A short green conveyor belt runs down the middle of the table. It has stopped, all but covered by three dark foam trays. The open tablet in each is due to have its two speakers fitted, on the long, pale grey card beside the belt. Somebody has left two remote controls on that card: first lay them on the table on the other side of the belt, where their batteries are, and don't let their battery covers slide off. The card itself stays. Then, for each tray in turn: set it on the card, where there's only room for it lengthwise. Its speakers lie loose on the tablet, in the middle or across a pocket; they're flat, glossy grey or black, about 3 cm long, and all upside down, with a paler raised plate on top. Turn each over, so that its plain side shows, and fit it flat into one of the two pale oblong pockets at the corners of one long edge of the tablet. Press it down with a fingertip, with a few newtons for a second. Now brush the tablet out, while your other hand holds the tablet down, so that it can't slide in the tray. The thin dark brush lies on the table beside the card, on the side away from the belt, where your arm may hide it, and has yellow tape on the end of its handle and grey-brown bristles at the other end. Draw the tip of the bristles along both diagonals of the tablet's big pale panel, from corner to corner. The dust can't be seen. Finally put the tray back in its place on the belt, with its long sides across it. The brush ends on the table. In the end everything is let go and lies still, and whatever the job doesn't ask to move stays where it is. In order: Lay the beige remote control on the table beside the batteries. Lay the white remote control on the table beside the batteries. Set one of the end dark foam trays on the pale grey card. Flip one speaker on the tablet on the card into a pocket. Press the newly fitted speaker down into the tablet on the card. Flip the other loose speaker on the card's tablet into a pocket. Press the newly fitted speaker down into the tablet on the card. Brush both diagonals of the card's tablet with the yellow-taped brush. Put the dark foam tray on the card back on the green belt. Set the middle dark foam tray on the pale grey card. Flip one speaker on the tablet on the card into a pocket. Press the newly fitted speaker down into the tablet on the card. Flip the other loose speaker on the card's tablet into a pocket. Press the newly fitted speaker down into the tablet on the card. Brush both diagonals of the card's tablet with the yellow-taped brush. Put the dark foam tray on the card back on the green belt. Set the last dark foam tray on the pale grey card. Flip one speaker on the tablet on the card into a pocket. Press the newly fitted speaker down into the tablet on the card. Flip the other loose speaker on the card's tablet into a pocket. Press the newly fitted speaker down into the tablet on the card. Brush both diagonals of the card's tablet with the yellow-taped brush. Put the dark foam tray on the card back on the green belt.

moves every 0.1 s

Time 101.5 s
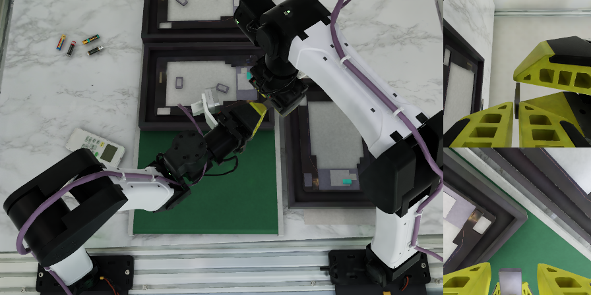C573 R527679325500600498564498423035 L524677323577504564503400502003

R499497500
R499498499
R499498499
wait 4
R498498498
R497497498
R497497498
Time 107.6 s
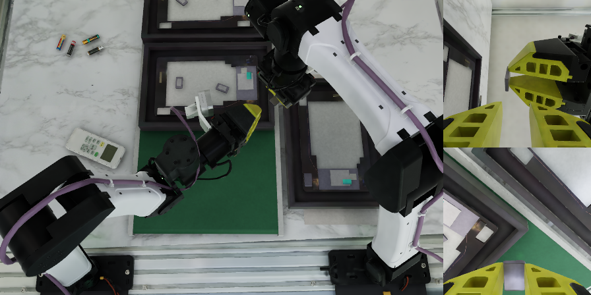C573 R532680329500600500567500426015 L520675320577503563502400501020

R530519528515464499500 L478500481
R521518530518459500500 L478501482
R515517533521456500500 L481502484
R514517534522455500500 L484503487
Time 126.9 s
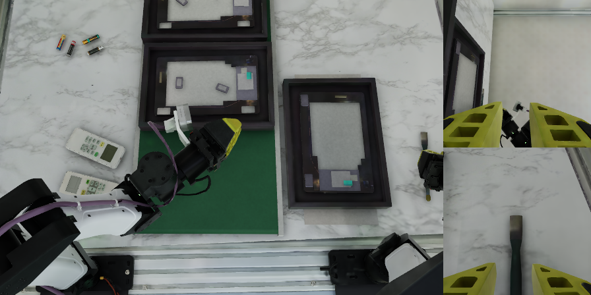C573 R616704307507567574600500491027 L511674313577503564503400502020

R502519500
R500522498
R498519496
R497517495
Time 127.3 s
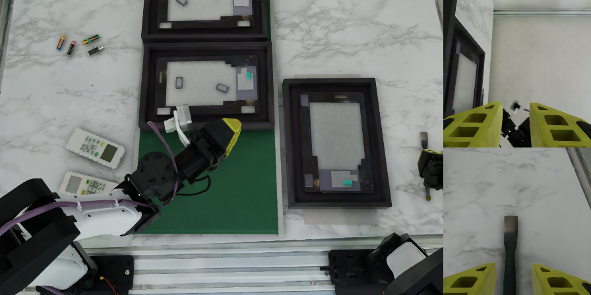C573 R617707308508567574600499491027 L511674313577503564503400502020

R496517495
R494519494
R493520493498500503500
R494520493498500503500
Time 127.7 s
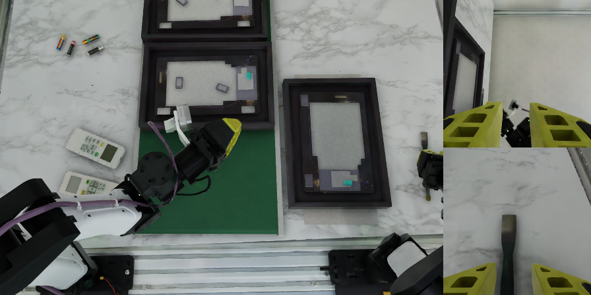C573 R617709308508566574600498491027 L511674313577503564503400502020

R493519493498500502500
R493516493
R493513494
R494512494
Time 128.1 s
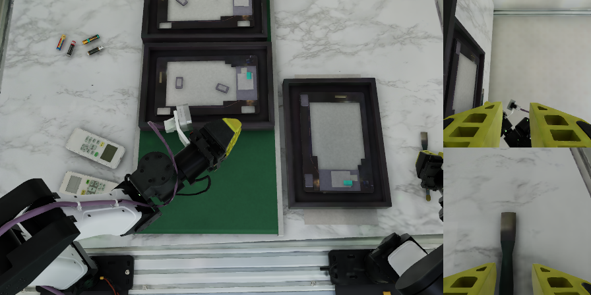C573 R617710309508566575600498491027 L511674313577503564503400502020

R493512493498500503500
R493513492497500503500
R492513492497500504500
R493511493498500503500
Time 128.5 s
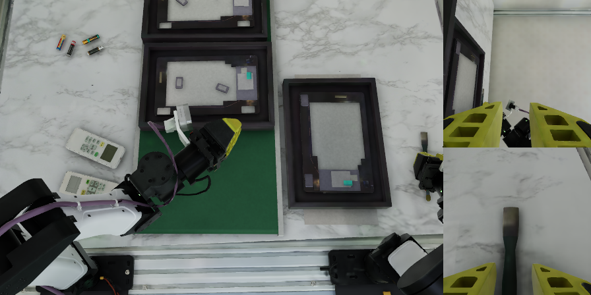C573 R616712308507567574600499491027 L511674313577503564503400502020

R495507496
R498503498
hold
hold
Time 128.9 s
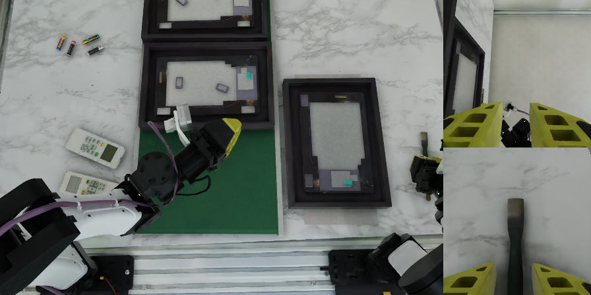C573 R615714307507568573600501491027 L511674313577503564503400502020

hold
hold
hold
R500500500500500500473 L509503496505506508480
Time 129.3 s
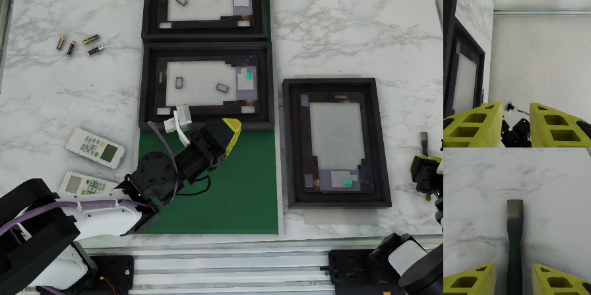C573 R615713307507567574600500491019 L511674313577503564503400502013

R500500500499500500473 L518507491510511517480
R500500500499500500489 L528511486515516525494
R500501499499500500493 L536511483518520530500
R500501499499500500493 L539511479520523533500
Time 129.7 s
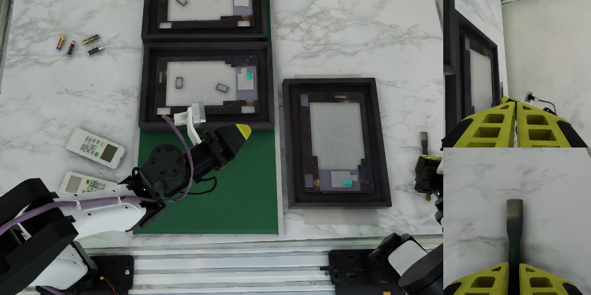C573 R615713307507567574600500491008 L517677311582513555523403488000

R500501500499500500493 L539514475521525535500
R500486499 L537516474521525536500
R500472499 L535518474521525537500
R498448501499499500493 L534519474521525537500
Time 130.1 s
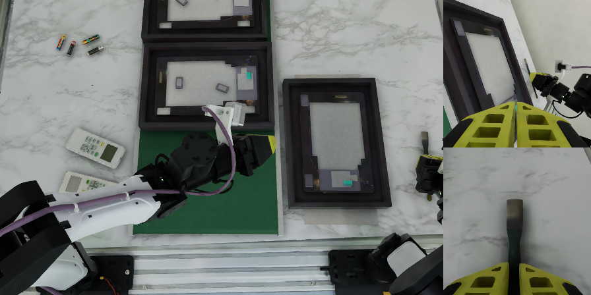C573 R615709307507567574600500491008 L529678306586530541546420462000

R497431503498498500493 L531523475520525538500
R477439508490489503493 L529530475520524539500
R456455510481481505493 L527534475519524541500
R438483512472474507493 L524535476519523541500
